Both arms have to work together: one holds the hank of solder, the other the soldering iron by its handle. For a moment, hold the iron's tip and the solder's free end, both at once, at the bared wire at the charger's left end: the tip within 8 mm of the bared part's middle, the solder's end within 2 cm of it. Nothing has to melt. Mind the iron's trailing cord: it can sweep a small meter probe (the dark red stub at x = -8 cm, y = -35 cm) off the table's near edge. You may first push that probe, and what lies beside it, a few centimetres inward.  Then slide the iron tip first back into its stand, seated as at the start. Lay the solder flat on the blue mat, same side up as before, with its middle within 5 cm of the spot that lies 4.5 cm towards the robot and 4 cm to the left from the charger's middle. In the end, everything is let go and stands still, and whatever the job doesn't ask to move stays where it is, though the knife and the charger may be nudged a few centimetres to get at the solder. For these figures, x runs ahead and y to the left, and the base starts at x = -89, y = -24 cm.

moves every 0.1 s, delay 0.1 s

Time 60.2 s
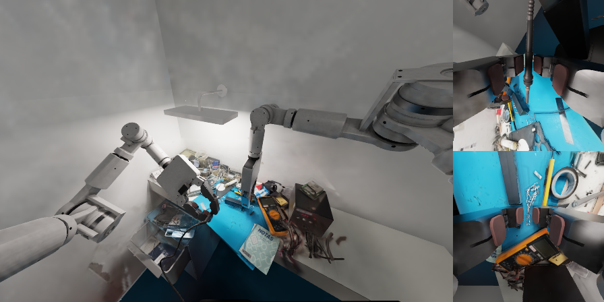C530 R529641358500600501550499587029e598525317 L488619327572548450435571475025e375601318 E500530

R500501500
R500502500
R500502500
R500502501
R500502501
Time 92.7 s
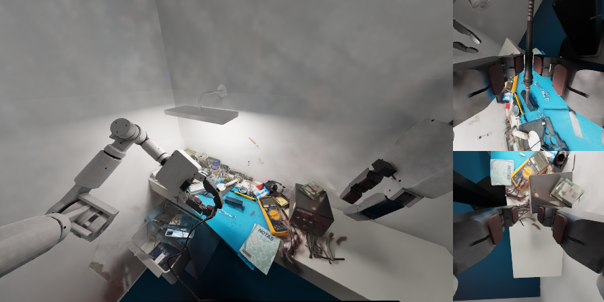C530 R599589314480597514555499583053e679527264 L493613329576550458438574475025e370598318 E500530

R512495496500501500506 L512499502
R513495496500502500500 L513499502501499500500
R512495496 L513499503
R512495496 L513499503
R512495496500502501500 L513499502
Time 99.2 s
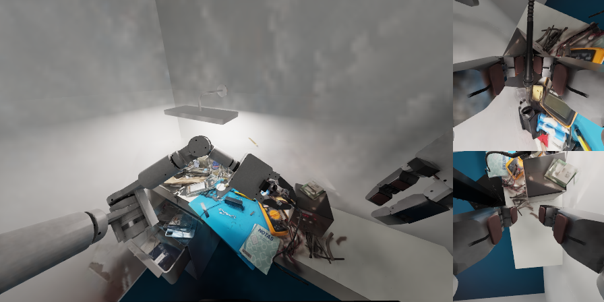C530 R613585309480597515560500580059e683530255 L571616340584551481446576464025e414592323 E500530

L501502502
L500502503
L500502503501499500500
L501502502
L501502502
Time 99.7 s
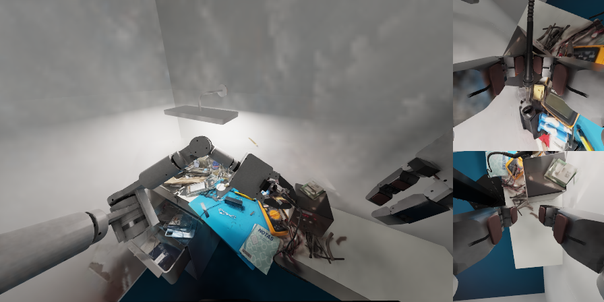C530 R614585309481597515560500580059e683530254 L571616341584551482446576464025e415592323 E500530

L500502503
L500502503
L500502502
L500501502
L500501502
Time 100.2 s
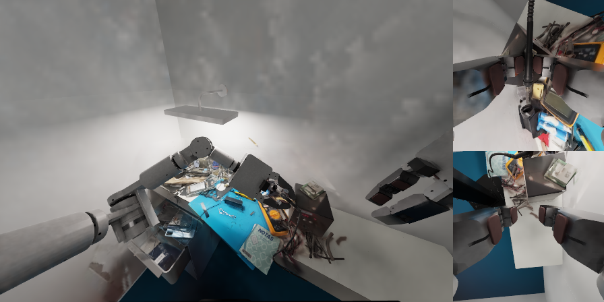C530 R614585309481597515560500580059e683530254 L571617342584551482446576464025e415592323 E500530

L501501502
L501502503
L500502503500499501500
hold
hold
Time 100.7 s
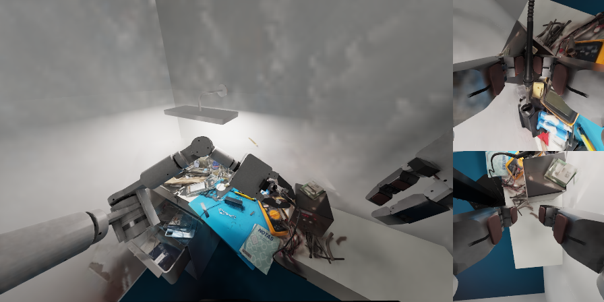C530 R614585309481597515560500580059e683530254 L571618343584551483446576463025e415592323 E500530

hold
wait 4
L500500502
L500501503
L501503505
L501504507501499499500
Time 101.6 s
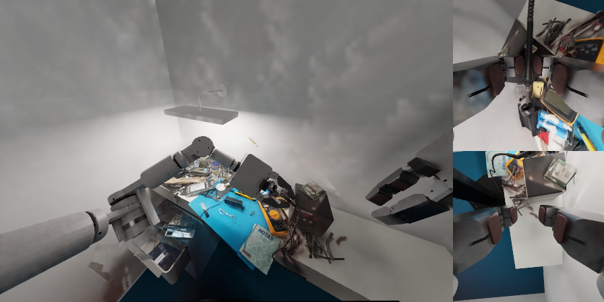C530 R614585309481597515560500580059e683530254 L571619344584552483446576464025e415592323 E500530

L500504509
L500506510501499500500
L500506512501498500500
L500506511
L500504508501499500500
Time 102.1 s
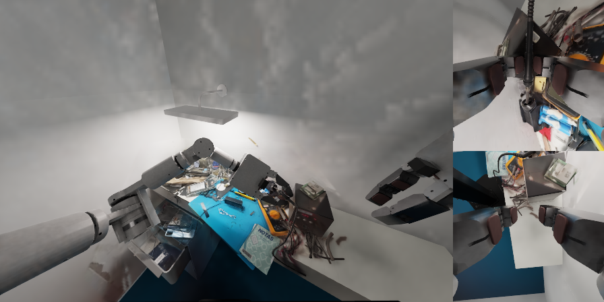C530 R614585309480597515560500580059e683530254 L572622350585552486447577464025e415592323 E500530

L500504508501498501500
L500504508501498501500
L500504508
L500503504
L500503505501499500500
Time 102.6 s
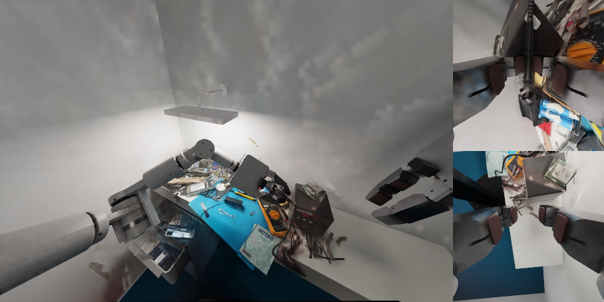C530 R614585309480597515560500580059e683530254 L572624354584553489447577463025e415593323 E500530

L500503506502498500500
L500503505
L500503503
L500502504
L500502504501499500500
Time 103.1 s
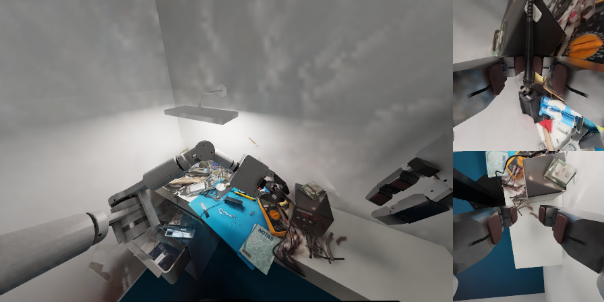C530 R614585309480597515560500580059e683530254 L572625356585553491448578464025e415593322 E500530

L500501503
L500502503
L500502504
L500501503501499500500
hold
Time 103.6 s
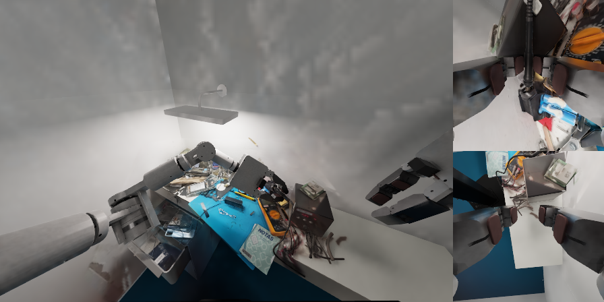C530 R614585309480597515560500580059e683530254 L572625358585552493449578464025e415593322 E500530

L500502501
L500502503
L500501502
L500501502
hold
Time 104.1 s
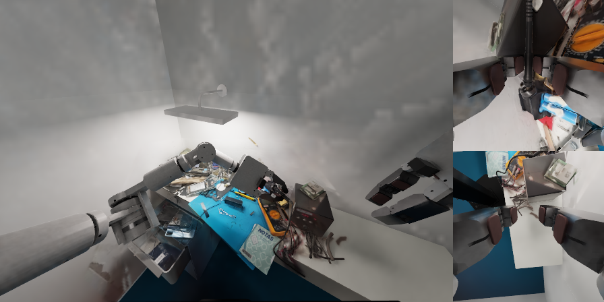C530 R614585309480597515560500580059e683530254 L572626359585553493449578465025e415594322 E500530

L500501501501499500500
L501501502
L501501501
L500501502
hold
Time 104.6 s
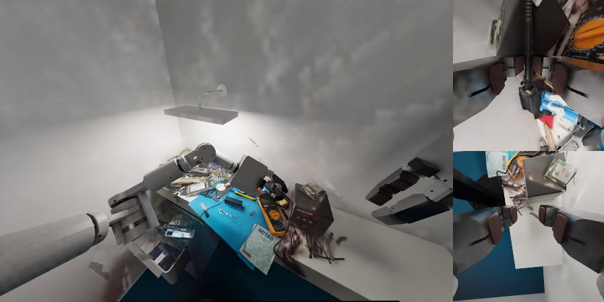C530 R614585309480597515560500580059e683530254 L572627360585553495449579465025e415594322 E500530

L500501502
L500501502
L500501502501500500500
L500501502
hold
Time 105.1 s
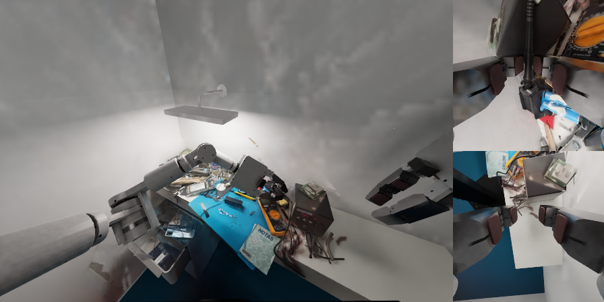C530 R614585309480597515560500580059e683530254 L572627361585552495449579465025e415594322 E500530

hold
hold
hold
L500500500500500501509
L500500500500500500509
hold
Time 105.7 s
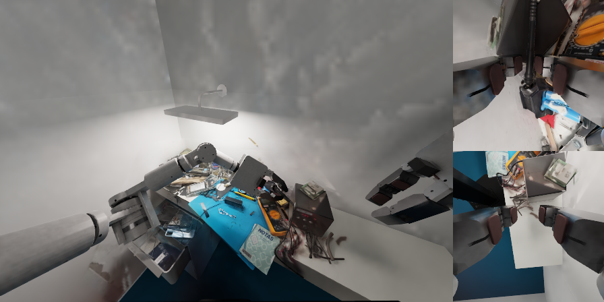C530 R614585309480597515560500580059e683530254 L572627361585553495449579465031e415594322 E500530

hold
hold
hold
hold
hold
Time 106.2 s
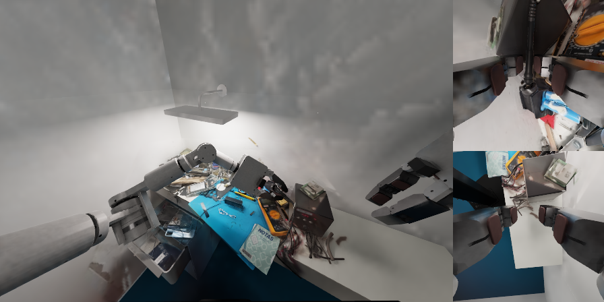C530 R614585309480597515560500580059e683530254 L572627361585553495449579465030e415594322 E500530

hold
hold
hold
hold
hold
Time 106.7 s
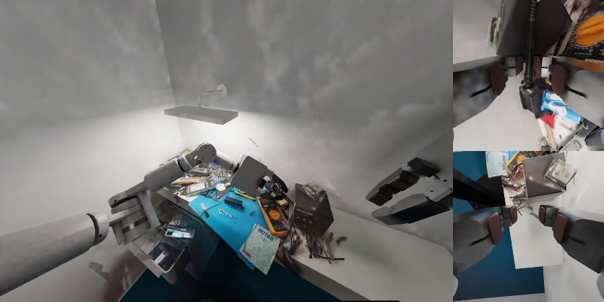C530 R614585309480597515560500580059e683530254 L572627361585553495449579465033e415594322 E500530

hold
hold
hold
hold
hold
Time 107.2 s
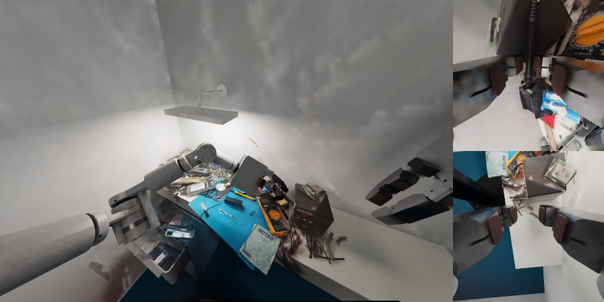C530 R614585309480597515560500580059e683530254 L572627361585553495449579465034e415594322 E500530

hold
hold
hold
hold
hold
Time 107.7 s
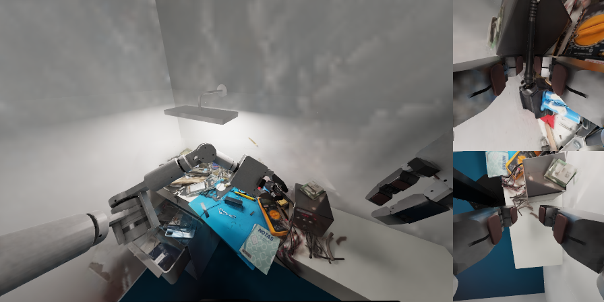C530 R614585309480597515560500580059e683530254 L572627361585553495449579465035e415594322 E500530

hold
hold
hold
L500500499500500500505
hold
